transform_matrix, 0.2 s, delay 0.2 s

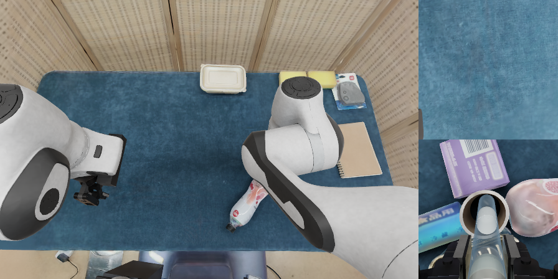R 462 -172 175, -14 -15 -98, -71 70 -1, 20. L 330 259 307, -2 -2 -100, -100 -5 2, 85. Camera 244 16 866, 35 3 -94, 14 -99 1
right matrix: -0.685 -0.715 -0.142 0.462 -0.698 0.699 -0.152 -0.172 0.208 -0.005 -0.978 0.175; gripper: 0.020
left matrix: 0.052 -0.998 -0.020 0.330 -0.998 -0.052 -0.024 0.259 0.023 0.021 -1.000 0.307; gripper: 0.085

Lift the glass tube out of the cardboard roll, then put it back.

right matrix: -0.692 -0.709 -0.136 0.463 -0.693 0.705 -0.151 -0.172 0.203 -0.010 -0.979 0.174; gripper: 0.036
